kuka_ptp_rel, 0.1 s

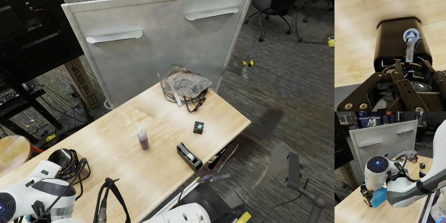R joints -19 -24 53 -153 -7 155 59, 431 213 172, 42 -14 -89, 32 95 0, 32. Camera 7 -6 946, 42 -35 -84, -64 -77 0

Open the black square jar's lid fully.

PTP_REL {A1 0.16, A2 0.32, A3 -0.22, A4 0.11, A5 0.22, A6 -0.06, A7 -0.14}
GRIP(32.3)
